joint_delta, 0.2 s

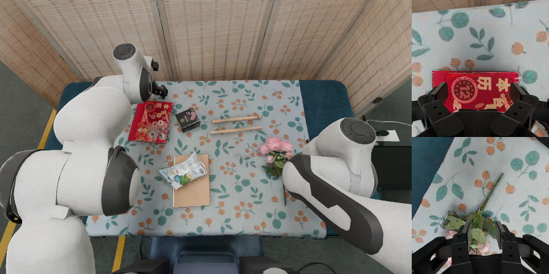R joints 7 -14 -21 -158 -8 144 97, 377 -336 153, 0 1 -100, -51 86 0, 34. L joints -12 46 11 -86 -13 142 -33, 756 204 82, 19 -2 -98, -13 -99 0, 85. Camera 194 -26 878, 41 0 -91, -3 -100 -1

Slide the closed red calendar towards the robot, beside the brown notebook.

R500500500500500500500501 L493517507526484497504501
